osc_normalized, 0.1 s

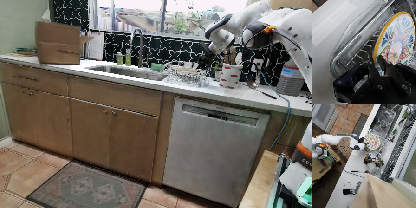R 452 699 116, -3 50 -87, 35 82 46, 20. Camera -715 113 286, 73 59 -35, 66 -75 10

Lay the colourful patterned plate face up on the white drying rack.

[0.003, 0.006, 0.039, 0.000, 0.000, 0.000, 0.17]
